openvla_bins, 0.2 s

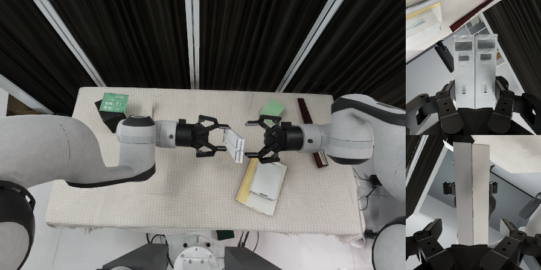R 135 14 655, -100 2 -2, 2 99 15, 85. L 71 9 699, 100 6 5, 7 -99 -15, 56. Camera 863, 2 -36 -93

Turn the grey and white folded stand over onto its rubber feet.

115 128 128 128 128 128 255 128 127 127 128 129 127 47
